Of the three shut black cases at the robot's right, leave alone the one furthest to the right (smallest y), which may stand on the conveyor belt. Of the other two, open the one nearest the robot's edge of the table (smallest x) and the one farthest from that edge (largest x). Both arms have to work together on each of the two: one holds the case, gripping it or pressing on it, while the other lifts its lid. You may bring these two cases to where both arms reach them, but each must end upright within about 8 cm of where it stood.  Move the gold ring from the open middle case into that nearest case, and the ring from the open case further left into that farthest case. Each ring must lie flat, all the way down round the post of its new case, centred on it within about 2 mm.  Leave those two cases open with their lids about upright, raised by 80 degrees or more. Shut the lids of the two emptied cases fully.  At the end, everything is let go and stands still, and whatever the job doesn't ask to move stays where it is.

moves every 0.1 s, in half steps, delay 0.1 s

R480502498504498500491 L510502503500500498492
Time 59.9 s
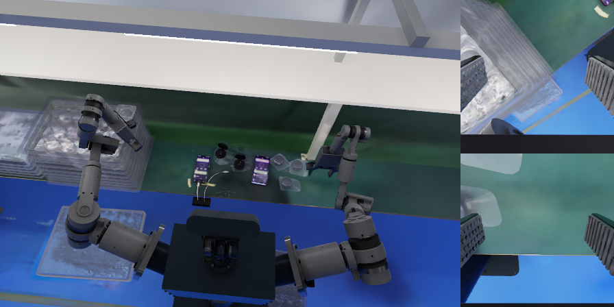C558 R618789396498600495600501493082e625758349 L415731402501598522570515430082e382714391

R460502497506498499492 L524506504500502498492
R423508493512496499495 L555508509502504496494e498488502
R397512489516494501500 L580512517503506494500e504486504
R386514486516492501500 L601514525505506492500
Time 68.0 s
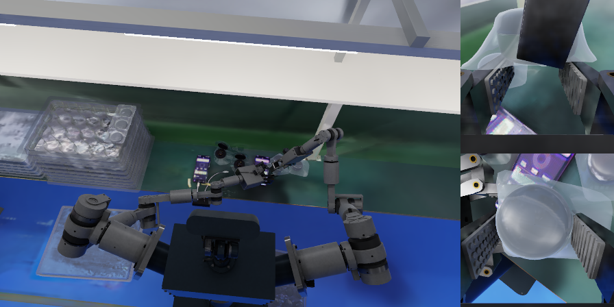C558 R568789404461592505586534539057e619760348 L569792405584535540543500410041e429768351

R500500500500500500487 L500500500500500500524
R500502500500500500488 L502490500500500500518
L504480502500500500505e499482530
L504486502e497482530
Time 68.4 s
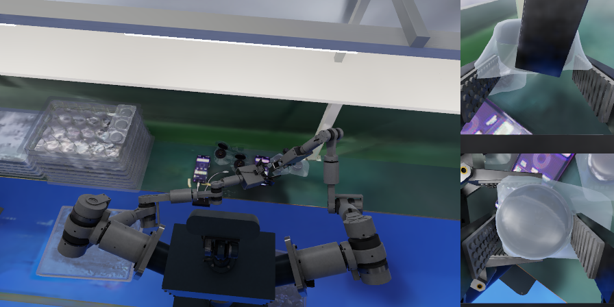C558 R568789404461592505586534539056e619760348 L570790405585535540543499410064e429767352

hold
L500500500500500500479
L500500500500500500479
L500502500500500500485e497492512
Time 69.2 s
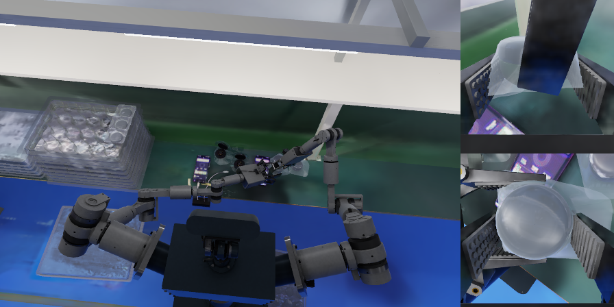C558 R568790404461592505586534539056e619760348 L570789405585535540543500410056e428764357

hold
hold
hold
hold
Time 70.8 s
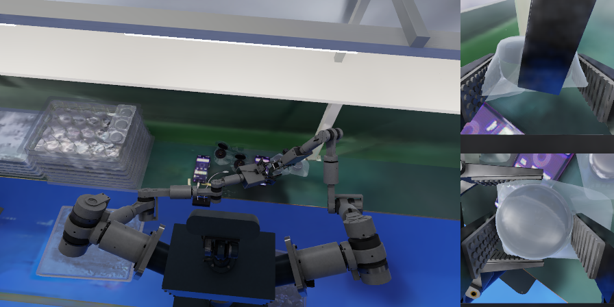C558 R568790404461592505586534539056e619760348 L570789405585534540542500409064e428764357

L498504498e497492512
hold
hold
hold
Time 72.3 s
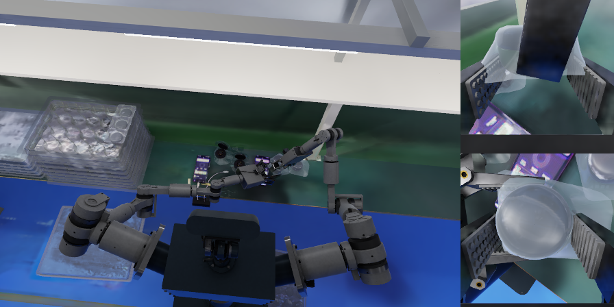C558 R568789404461592505586534539056e620760348 L569791405585535540543500410056e427762360

R504488502
R504484504
R505482506
R503482510
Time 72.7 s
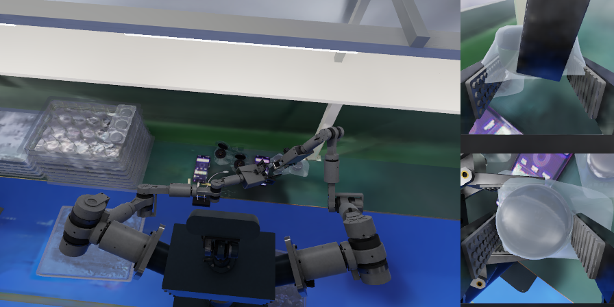C558 R569787404462592504586534539057e620759349 L570789404585534540542499409056e427762360

R501482512
R498484518
R494488523
R490492527 L500504498
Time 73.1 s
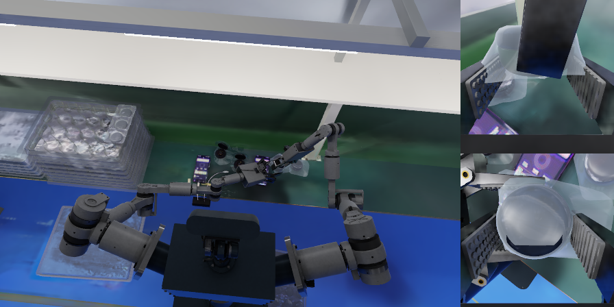C558 R569785405462592502585534540057e619756353 L570786406585533541543500410056e427761361

R488494529 L500504498
R486494529 L500506496
R485494533 L501506492
R500500500500500500500 L501504492
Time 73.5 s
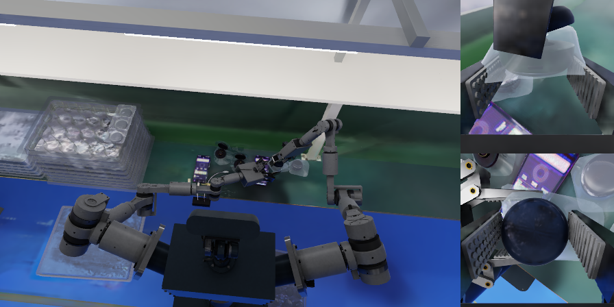C558 R567785410462593502586534539057e618754355 L568790407584535542544500410056e427761361

R500500500500500500500
R497502512 L504500496
R497498508
hold
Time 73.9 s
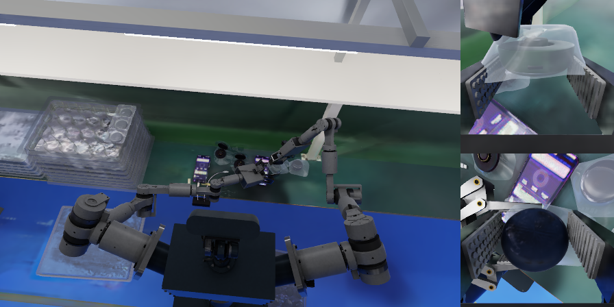C558 R567785411462593503586534539056e617754356 L568791406584535541544500410056e426762360

hold
R499496506504502502500
R497494512506502503500
R495494516508502505500
R494492521510504505500
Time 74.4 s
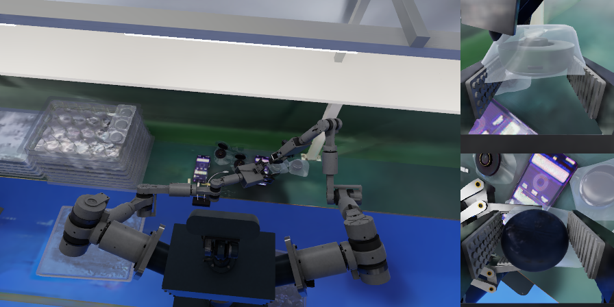C558 R567784413460592506585534539057e618754355 L568791407584535542544500410056e427762360

R494492523510506505500
R494496519508504505500
R494498519510504505500
R494498519510504505500
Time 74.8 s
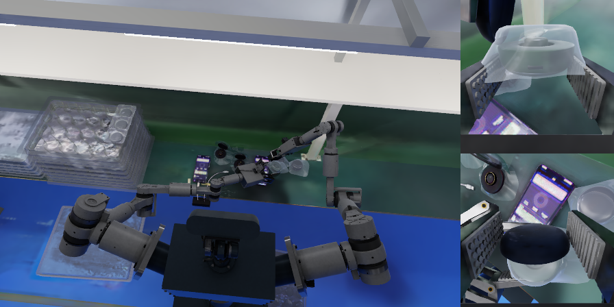C558 R565782418457589515585535539057e617756353 L568791407584535541544500410056e427762360

R495500510
hold
hold
hold
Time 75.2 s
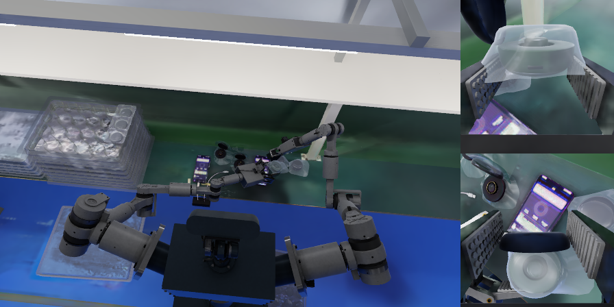C558 R565782419456588517585535539056e617757352 L568791407584535541544499410056e427762360

R500500500500500500514
R500500500500500500510
R500500500500500500508
hold
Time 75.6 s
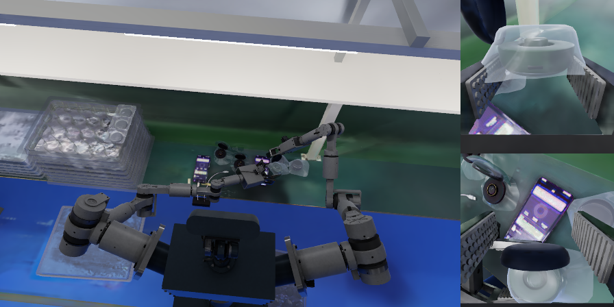C558 R564782420456588518585535539066e617757352 L569791405585535540543500410056e427762360

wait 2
R505498490498498498500
R510498479
R512498477498498498500
R512498475496498498500
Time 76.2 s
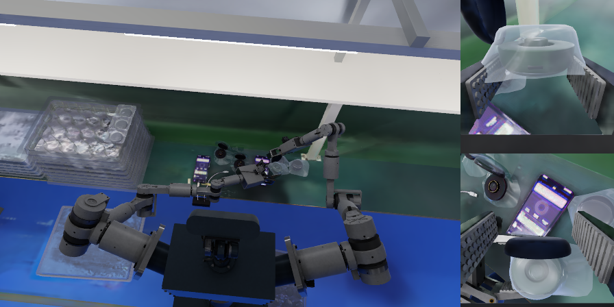C558 R566781417456588517585534540066e618757352 L569791405585535540543500410056e427762360

R507498487
hold
R502500500500500500489
R502502500500500500489
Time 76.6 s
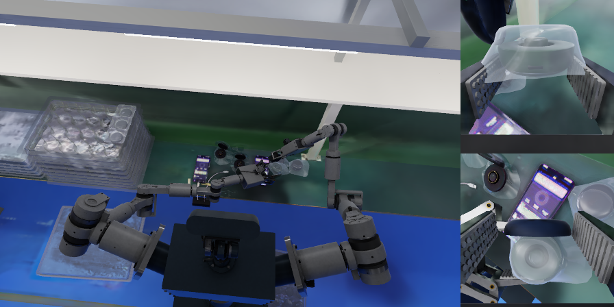C558 R567781415457589515585534540064e619757352 L569791405585535540543500410056e427762360

R500502500500500500491
hold
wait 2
R500500500500500500495 L500500500500500500507
R500500498500500500495
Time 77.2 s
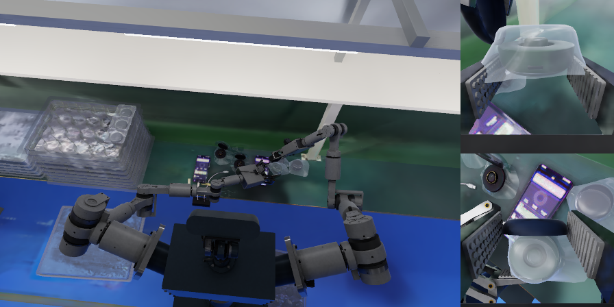C558 R567781415457589516585534540056e619757352 L569791405585535540543500410056e427762360

R500500498500500500495 L500500500500500500520
R500500500500500500507 L500500500500500500520
R522502504500502498500 L481494492500500500516e478490520
R545504508 L461488485500500500506e458490524
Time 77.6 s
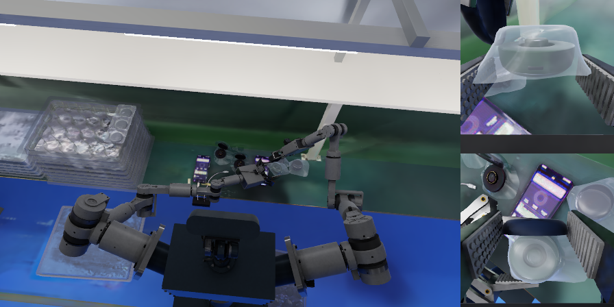C558 R568781415457589516585534540056e619758351 L568790404585535540543499410073e423761361

R544508502501528490500 L432482478
R535512491500552482500 L413476469
R527514482500552482500 L428484476
R526516480498552482500 L448488484
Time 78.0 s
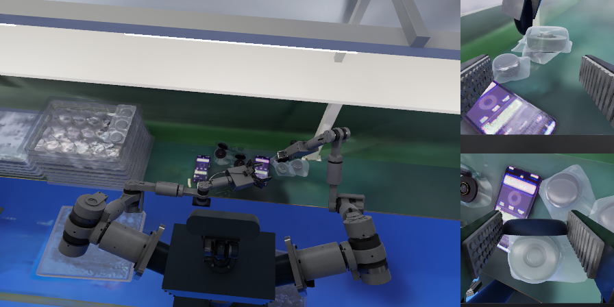C558 R578783414473593527596525511056e619760348 L554784399585534540542500409074e412761364

R526516478498554480500 L473494490
R524514478500552480500 L492500497
R522514480500552480500
R520514480500554480500
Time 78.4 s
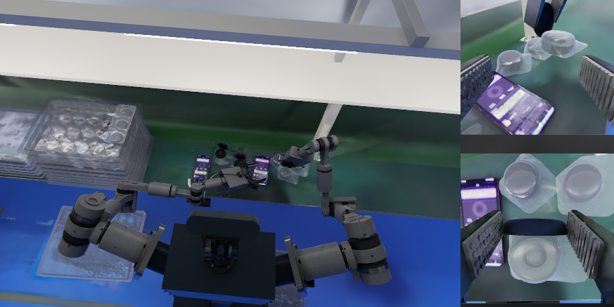C558 R584787410497595531596511474056e613763346 L550783397585534540542500409074e407761364

R517520483501546484500e478500500
R517526483501540486500e488502497
R517546486499522490500
R507562493
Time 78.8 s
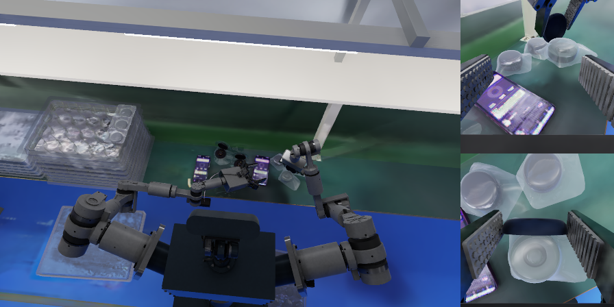C558 R588793407519594530583501444056e609765344 L550783397585534540542500409074e407761364

R505552492
R502530496
R502514498500500500514e518500498
R502504498500500500512e520496504
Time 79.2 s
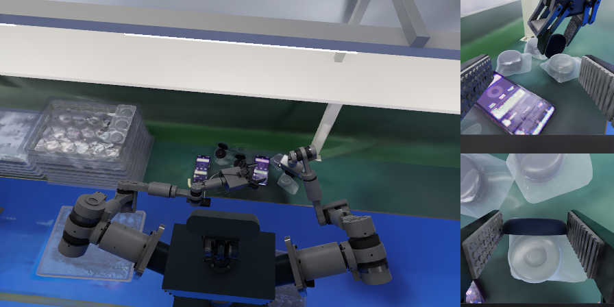C558 R589801406519594529583501444057e610768339 L550783397585534540542500409074e407761364

R504500500500500500509
hold
hold
hold
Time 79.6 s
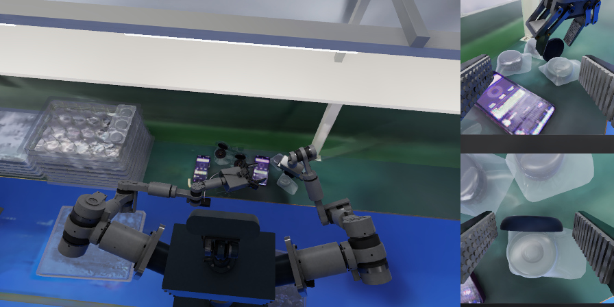C558 R589801405519594529583501444066e611767340 L550783397585534540542500409074e407761364

R495478494
R491456489
R475444510502496500507
R460442530500494500507
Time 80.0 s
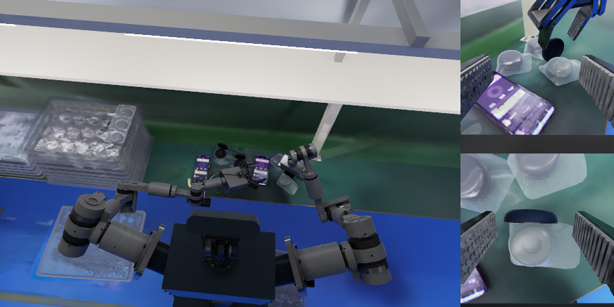C558 R587794405519594528583500444067e609764344 L550783397585534540542500409074e407761364

R449476561500492500506
R443512585500488500500e473466538
R456520566498490500500e482474530
R472514545498494500500
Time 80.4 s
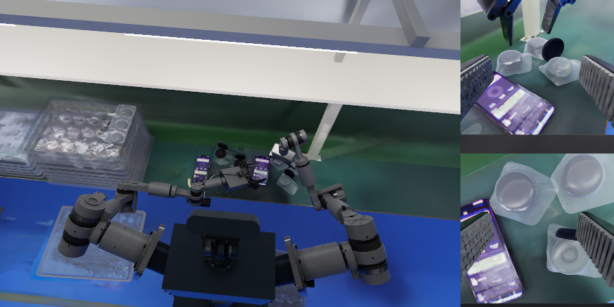C558 R577793417517594529587500450071e604758352 L550783397585534540542500409074e407761364

R486506523
R496500504
hold
hold
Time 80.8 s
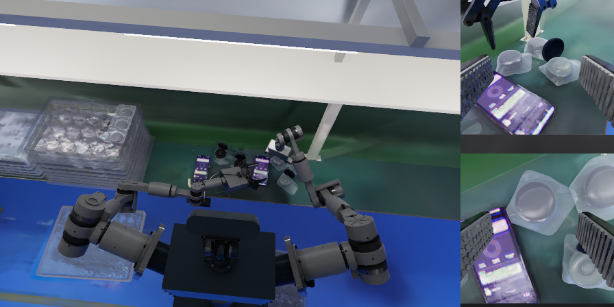C558 R574794422516594530587500451071e602756354 L550783397585534540542500409074e407761364

R503522506
R505544512
R509558511
R509562515
R509556513
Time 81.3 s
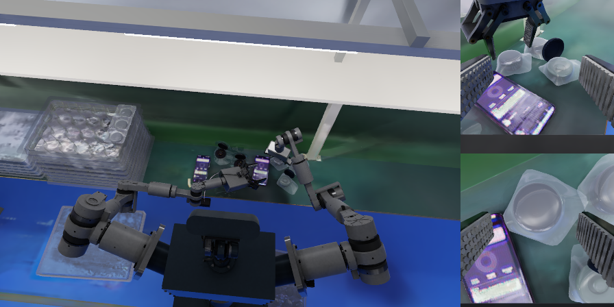C558 R576804426516594530587501451071e603759351 L550783397585534540542500409074e407761364

R509546509
R505526506
R504510500
R500502500500500500472
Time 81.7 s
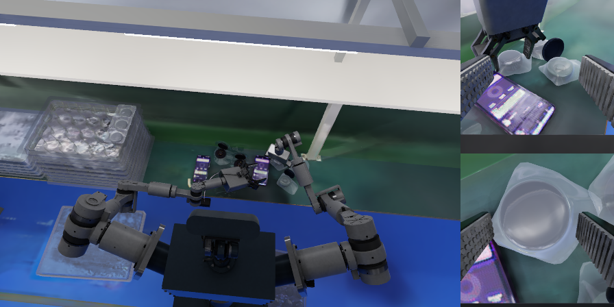C558 R577810427516594529587500451071e604760349 L550783397585534540542500409074e407761364

R500502502500500500472
R500502500500500500480e510498503
R500500500500500500489e510498503
R500500502500500500489
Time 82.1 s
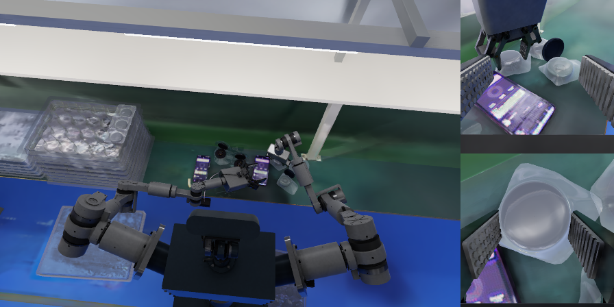C558 R577810427516594530588500452056e604760350 L550783397585534540542500409074e407761364

R500500500500500500489
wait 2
R500478498
R498456496
R495446486500490504490
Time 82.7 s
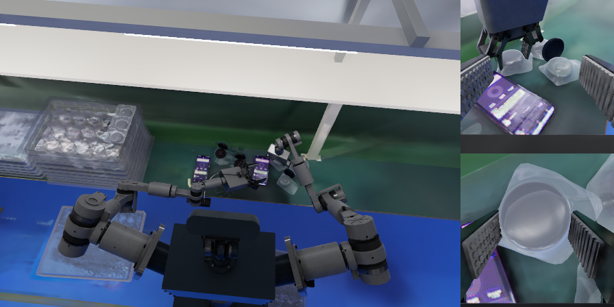C558 R577808426516594529588500452056e606760350 L550783397585534540542500409074e407761364

R490438477503478508490
R491454471503464514490
R491470465502454518490
R495478460500452518490
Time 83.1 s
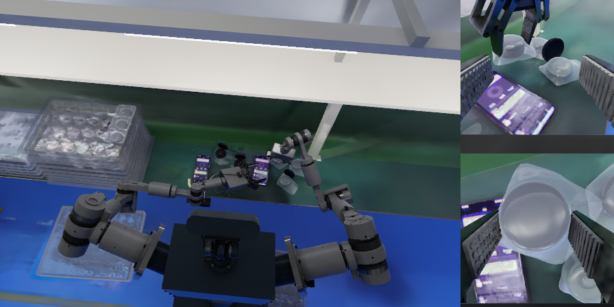C558 R573796420498595532597510477056e614759349 L550783397585534540542500409074e407761364

R492480458500450520490
R494480458502452520490
R492480458502452518490
R493482460500454518490 L513506507
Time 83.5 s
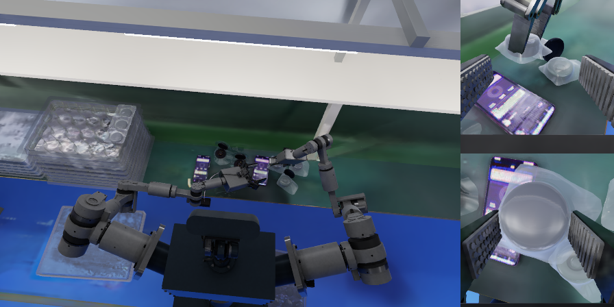C558 R570792410472593526596524515056e626761344 L550783397585534540542500409074e408761364

R495482460500456518490 L525510512
R498488472499468512490 L531510513
R498492482501480508490 L531510513
R499496492500490504490 L519506508
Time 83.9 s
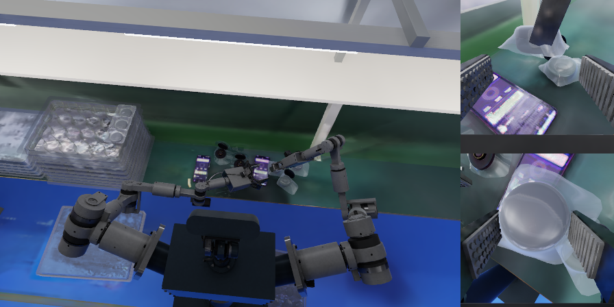C558 R568789404458589517587533537056e633761342 L555786399585535540542500409074e411761364

L504500502
hold
hold
hold
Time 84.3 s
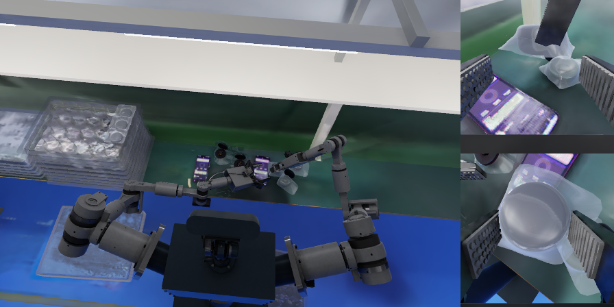C558 R568789404457589516585534539056e634761342 L556787400585535540543500410074e414761363

L516504503
L531510507
L543514512
L550516516
L543512514
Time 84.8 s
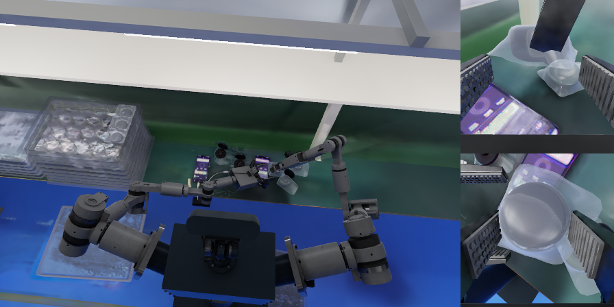C558 R568789404457589516585534539056e634761342 L563790402585535540542500409074e419761363

L533510513
L519506508500498500470e521488508
L506502503500498500470e509486513
L502500500502502502477
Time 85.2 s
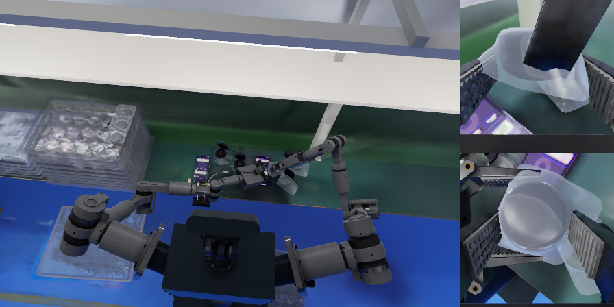C558 R568789404457589516585534539056e634761342 L569791405584535540544499410062e426760363

L500500500502500502489
R500498500500500500514 L500498502502500502489
L500500500500500500489
R500500500500500500496
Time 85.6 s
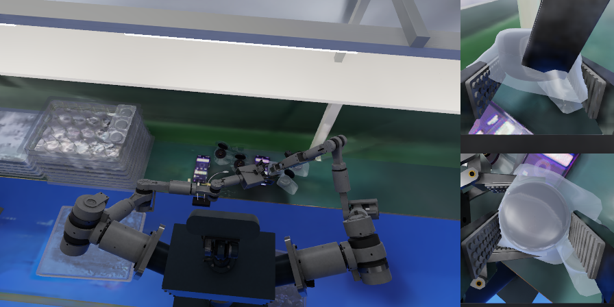C558 R568789404457589516585534539060e634761342 L569791405584535541543500410056e426759364

R500500500500500500491
R500500500500500500491
hold
hold
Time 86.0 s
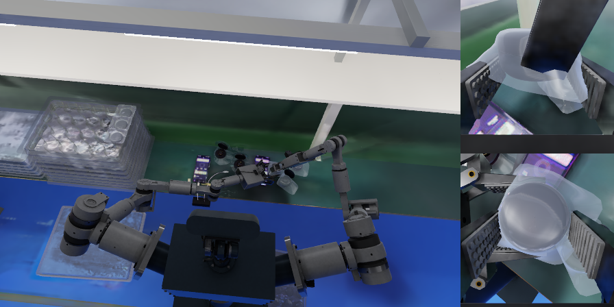C558 R568789404457589516585534539056e634761342 L569791405584535541543501410056e426759364

R502494500
R502488502
R504484504
R505480506
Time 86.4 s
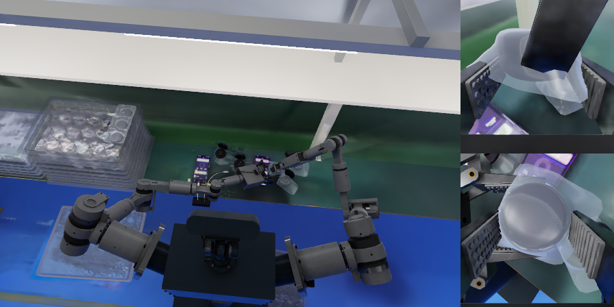C558 R569788404457589516585534539057e634760343 L569790405585534540543500410056e426759364

R503480510
R501484514
R498486518
R494488523 L500504498
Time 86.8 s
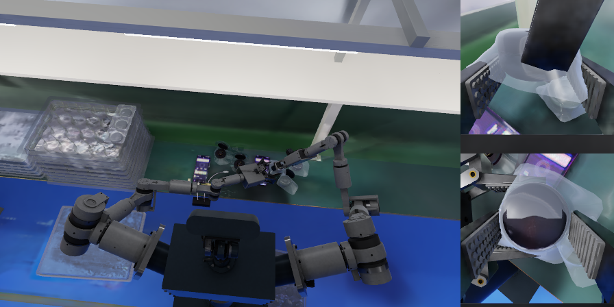C558 R569785405458589514585534540057e633758346 L570788406585533541543500410056e427758364

R490490525 L500504498
R488492529 L498506498
R488498525
R486498525
